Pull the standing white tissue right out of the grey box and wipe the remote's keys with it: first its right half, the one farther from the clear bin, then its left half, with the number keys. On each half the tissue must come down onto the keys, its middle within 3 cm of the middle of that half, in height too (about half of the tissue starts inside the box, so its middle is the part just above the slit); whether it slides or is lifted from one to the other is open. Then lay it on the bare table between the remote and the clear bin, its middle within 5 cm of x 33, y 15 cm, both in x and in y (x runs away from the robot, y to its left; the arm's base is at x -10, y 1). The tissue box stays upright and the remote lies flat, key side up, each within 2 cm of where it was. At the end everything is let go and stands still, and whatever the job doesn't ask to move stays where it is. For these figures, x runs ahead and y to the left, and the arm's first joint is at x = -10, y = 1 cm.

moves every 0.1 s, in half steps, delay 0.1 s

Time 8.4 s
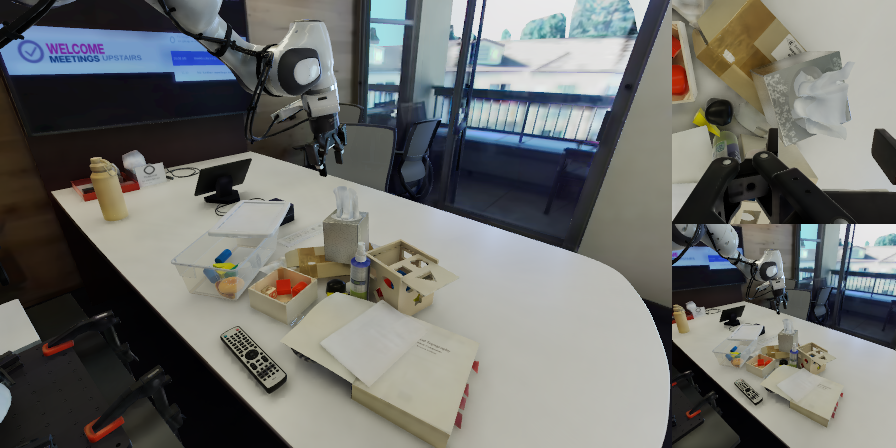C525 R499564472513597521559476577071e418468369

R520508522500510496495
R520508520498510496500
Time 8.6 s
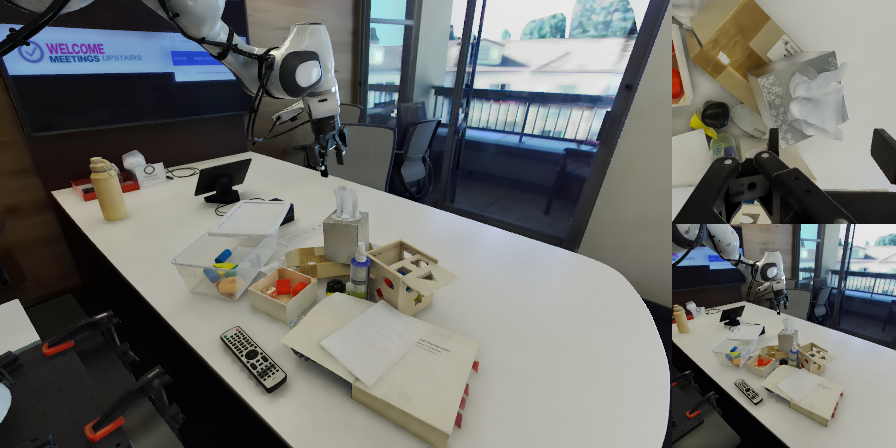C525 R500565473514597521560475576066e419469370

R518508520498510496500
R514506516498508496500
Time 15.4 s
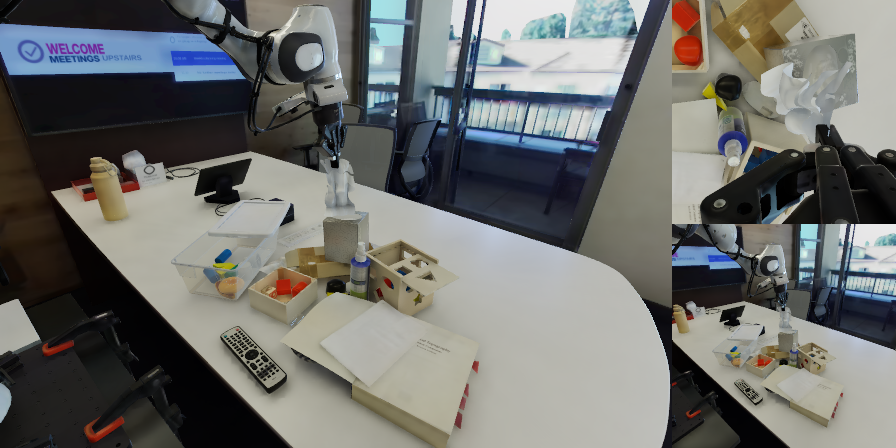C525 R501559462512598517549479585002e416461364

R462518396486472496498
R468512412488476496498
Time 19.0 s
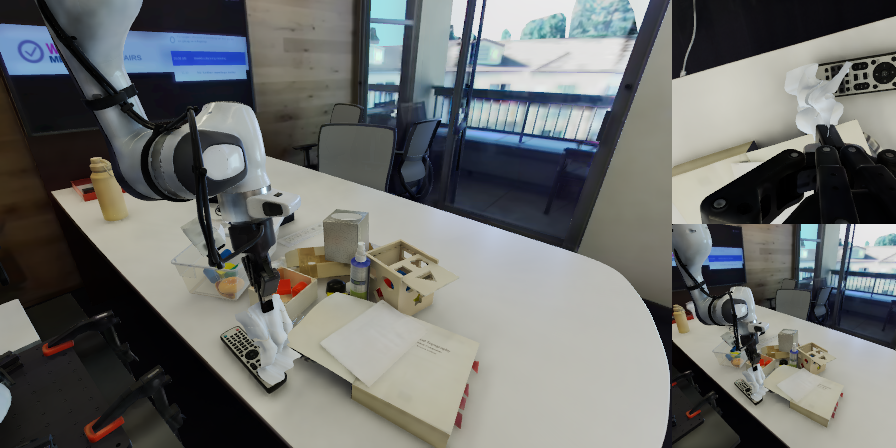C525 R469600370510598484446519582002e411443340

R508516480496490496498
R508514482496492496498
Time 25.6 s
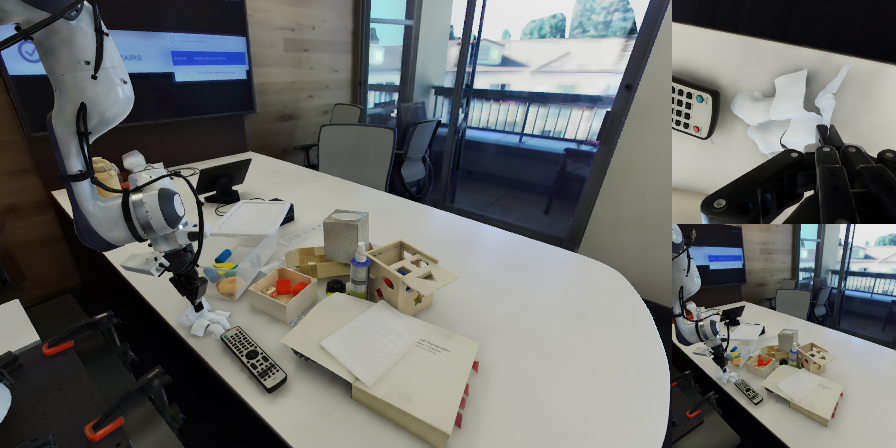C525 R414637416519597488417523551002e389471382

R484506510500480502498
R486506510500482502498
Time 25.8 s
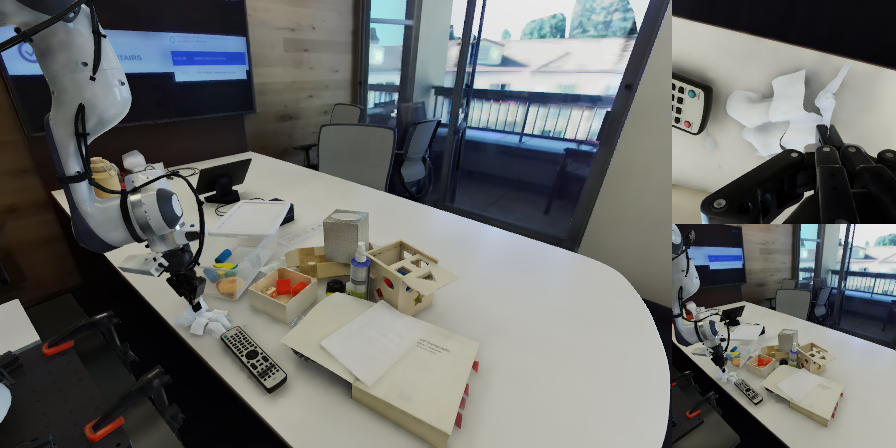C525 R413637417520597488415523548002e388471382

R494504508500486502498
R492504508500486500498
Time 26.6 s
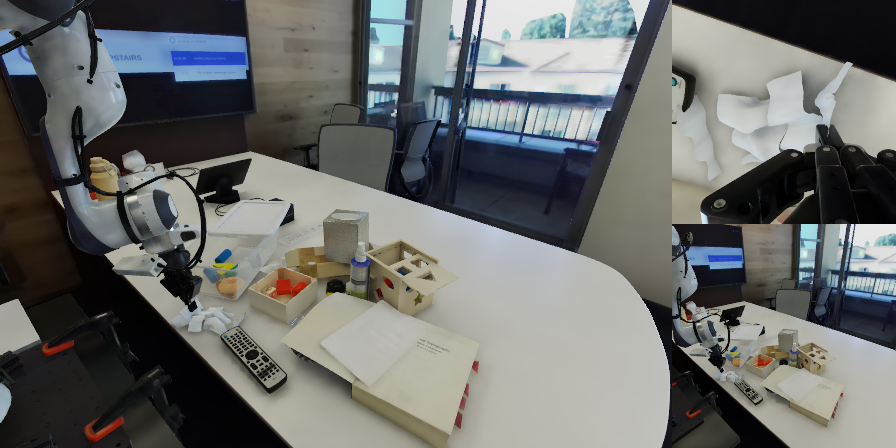C525 R410639419521597490412523541002e385472383

hold
hold
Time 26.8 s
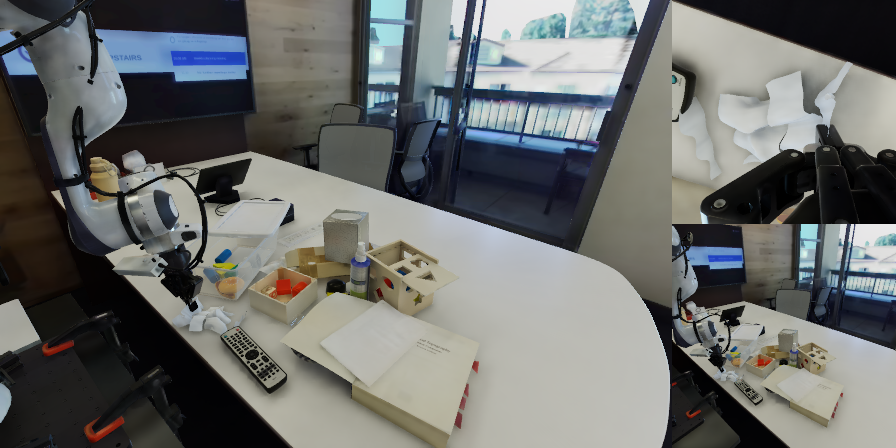C525 R410639419521597490411523540002e385473383

hold
hold
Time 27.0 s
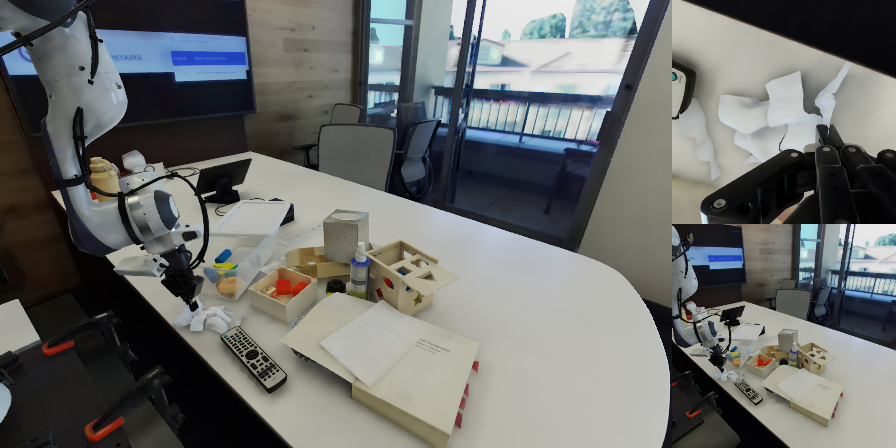C525 R410639419521597491411523539002e386473383

hold
R498498496
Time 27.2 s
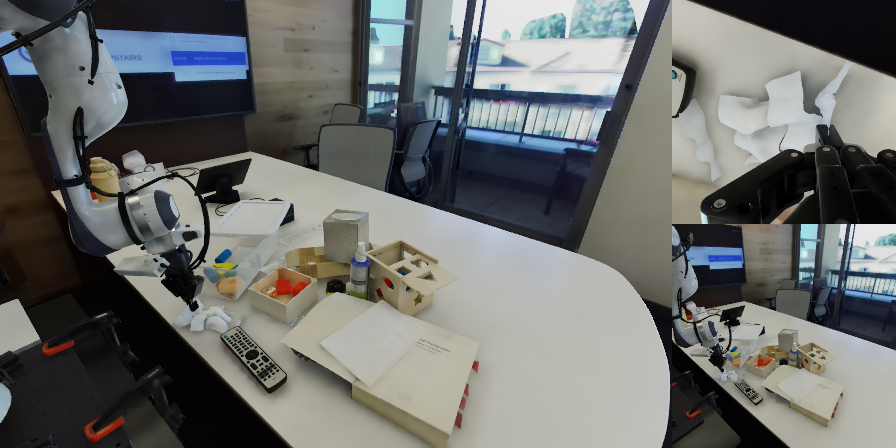C525 R410639419521597491410522538002e386473383

R498498496500500500540
R498498496500500500540
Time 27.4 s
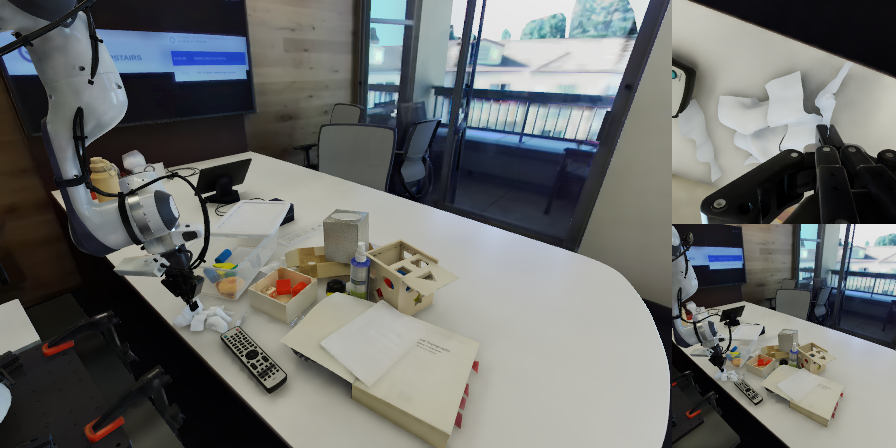C525 R410639419520597491410522538003e386473383

R500498498500500500540
R500498500500500500540
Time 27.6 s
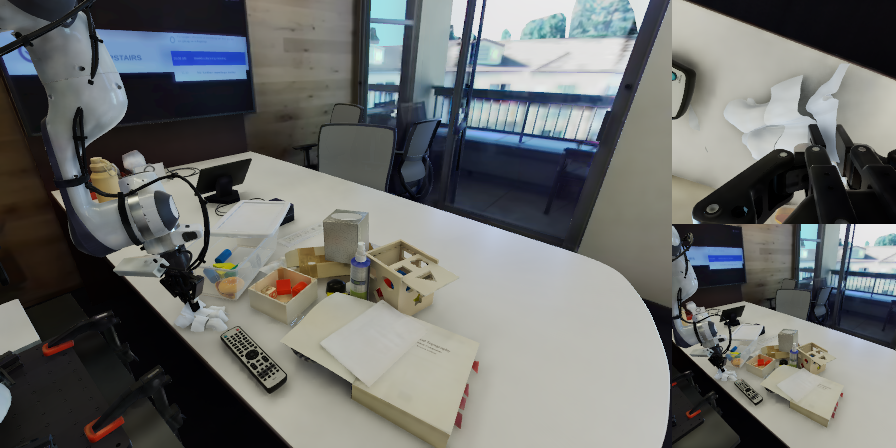C525 R410639419520598491410522538023e386473383

R500498500500500500532
R498498500500500500523
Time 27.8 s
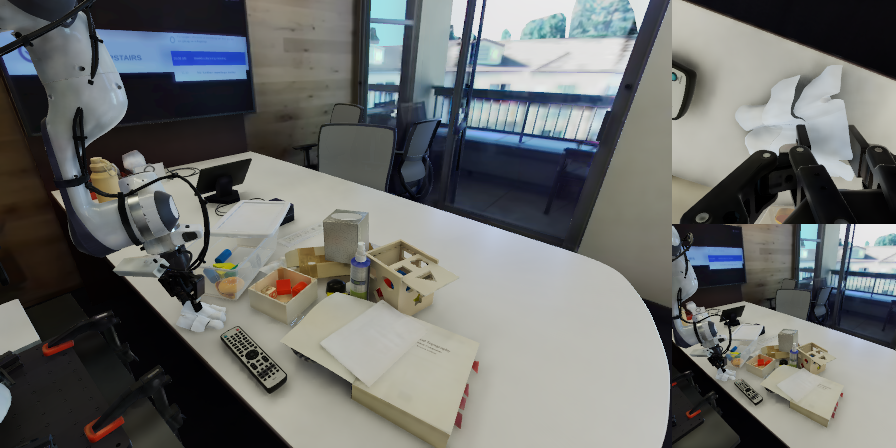C525 R410639419520597491410522538041e386473383

R498498500500500500514
R498498500500500500505
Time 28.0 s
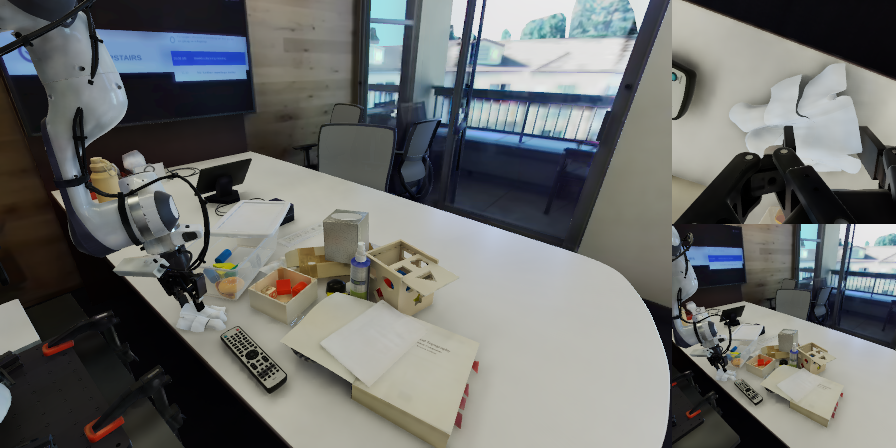C525 R410639419520597491410522538052e386473383

hold
hold
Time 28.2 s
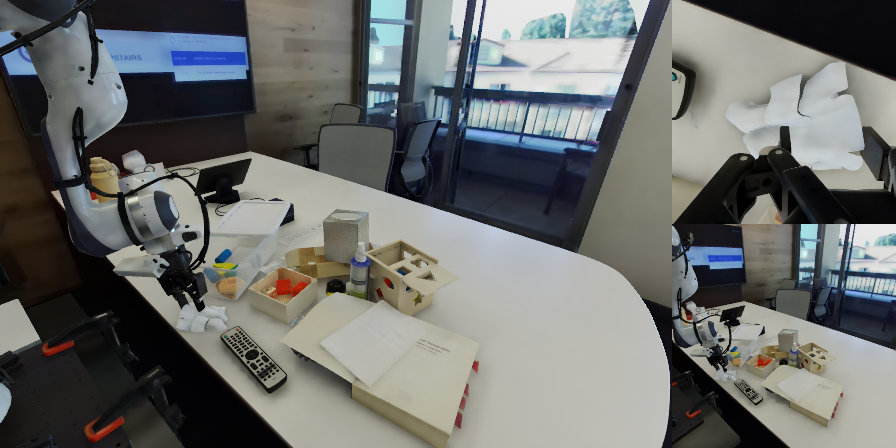C525 R410639419520598491410522538055e385473383

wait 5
R500484500
R500472498
R498444496
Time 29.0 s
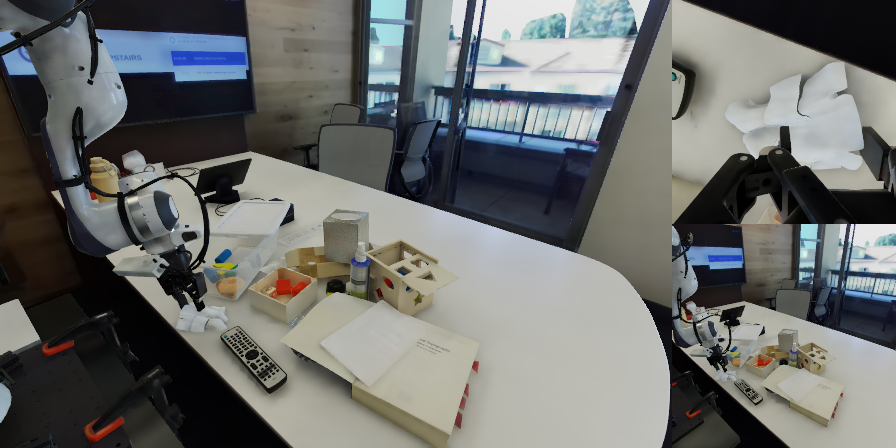C525 R410638419520598491410522538055e385472383

R498420494
R498386486498502500517
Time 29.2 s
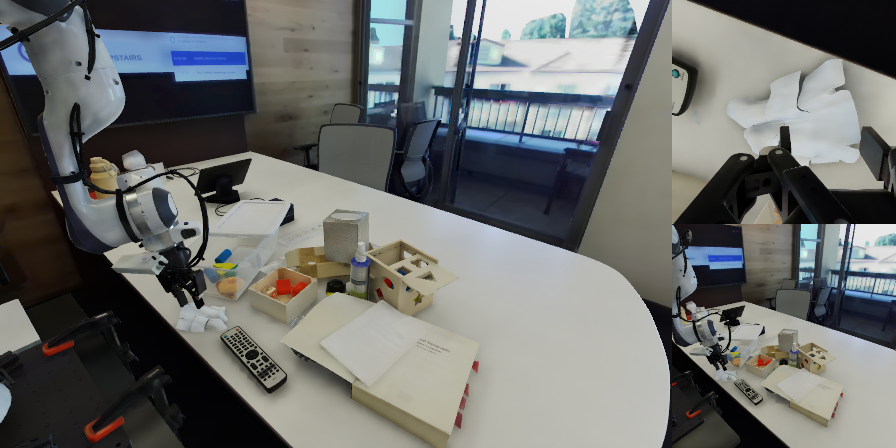C525 R409635420520598493410521538055e385469381

R500358478496502498517
R498352474494502500526
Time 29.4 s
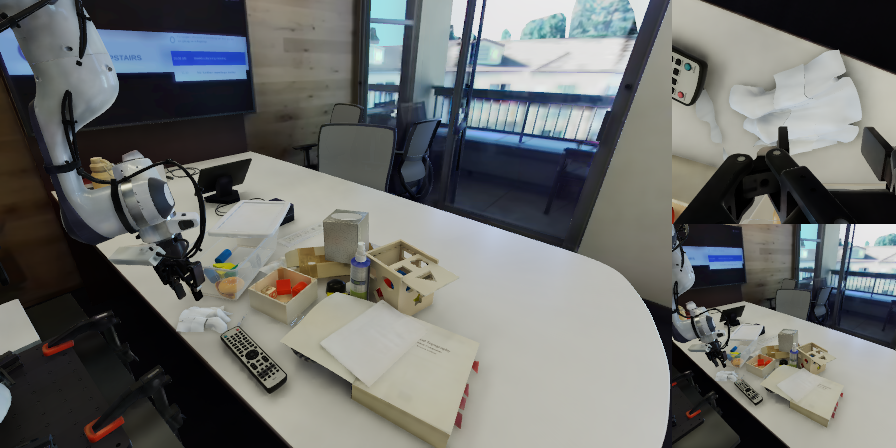C525 R410629420520598493410522538062e386464378

R496356470494502500517
R496386470496502502514
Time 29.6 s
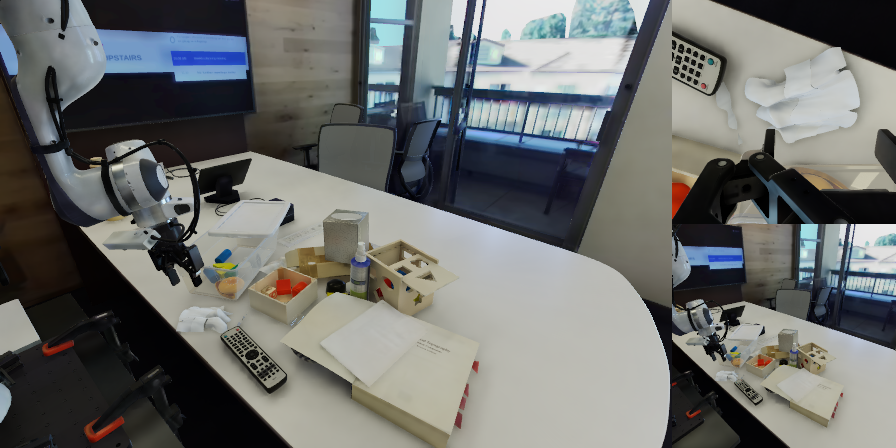C525 R410619419521597493410522538079e386457371

R498416472496502502505
R498450476
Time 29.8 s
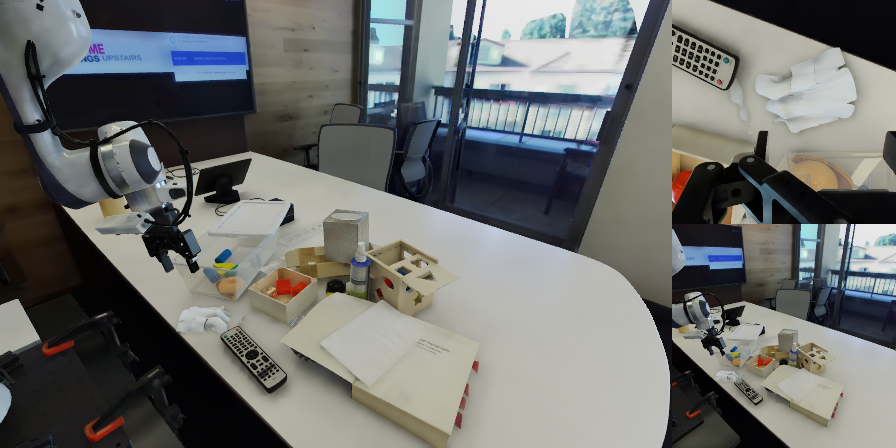C525 R409611418521598493410522538086e386450364

R500474482
R500490488
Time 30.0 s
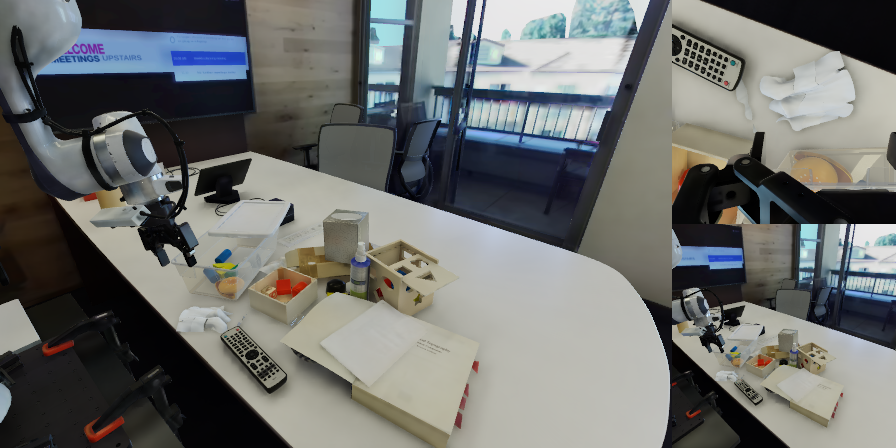C525 R409607417520598493410521538088e387447360

R502494494
R504496496
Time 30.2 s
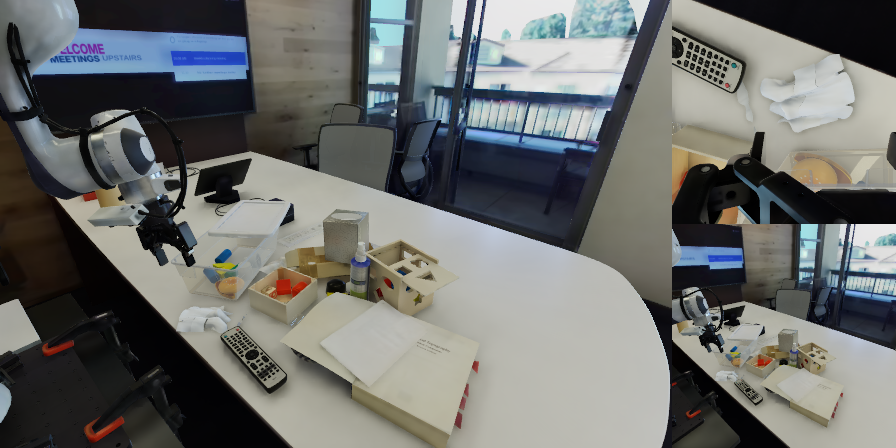C525 R409607416520598493410521538088e387447360

R504494500
R504494504
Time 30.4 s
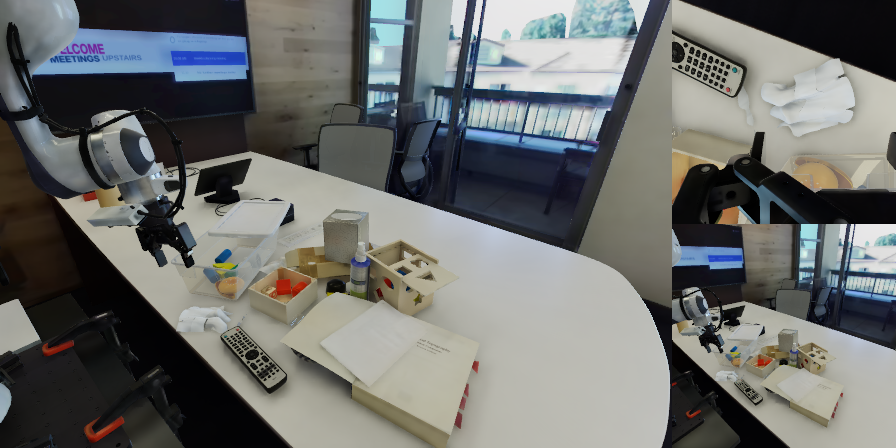C525 R409607415520598491410522539088e387447359

R504496506
R502498506
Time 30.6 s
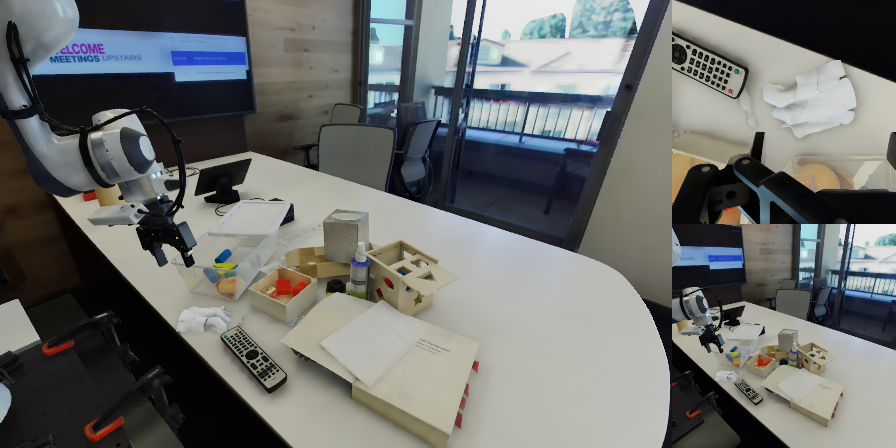C525 R409606415520598491410522539088e387446359

R502500504
hold
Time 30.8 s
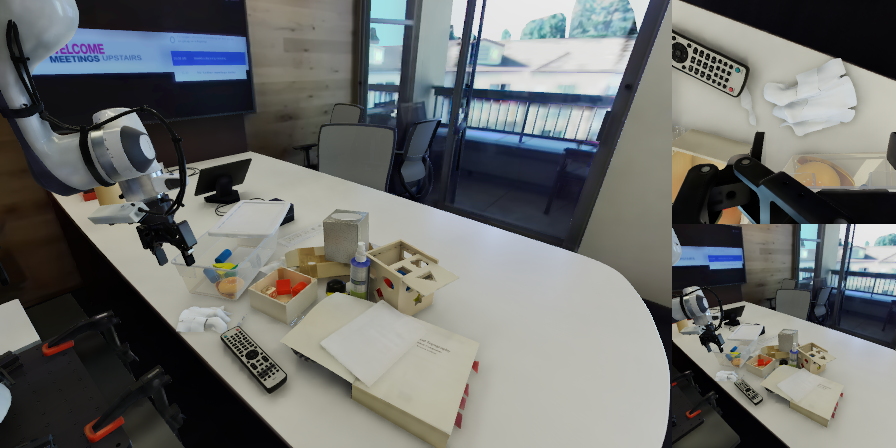C525 R409606415520598491410522539088e387446359

hold
hold
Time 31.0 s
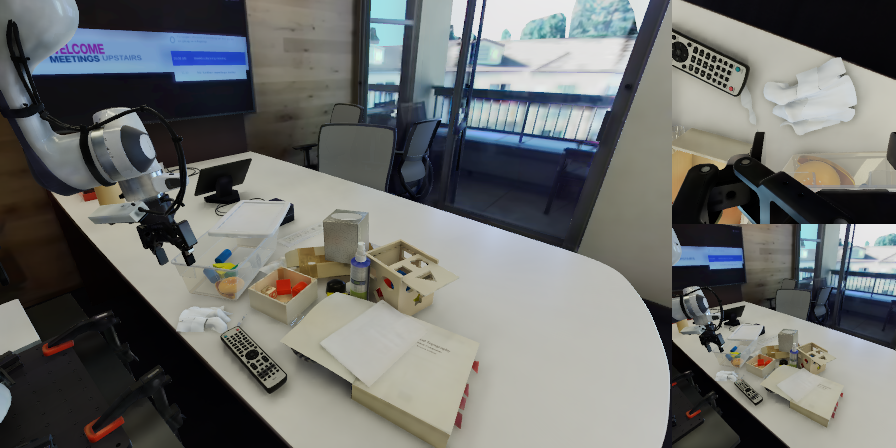C525 R409606416520598491410522539088e387446359

hold
hold
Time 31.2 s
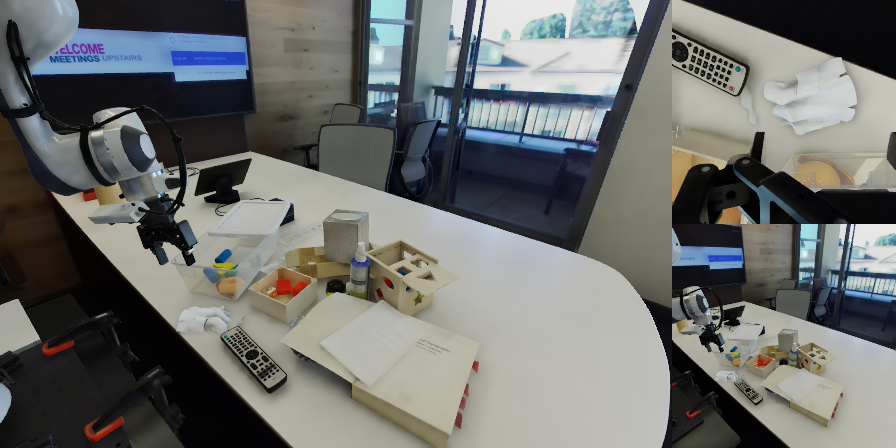C525 R409606416520598491410522539088e387446359

hold
hold
